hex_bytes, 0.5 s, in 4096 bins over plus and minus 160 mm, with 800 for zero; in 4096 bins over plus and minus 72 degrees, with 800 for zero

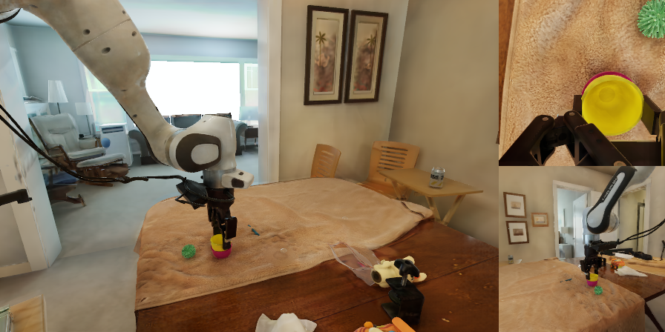R -82 384 601, -1 100 -2, -52 1 85, 60. Camera 441, 0 27 96, 100 1 0

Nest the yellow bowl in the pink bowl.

8047FF843800800800C67
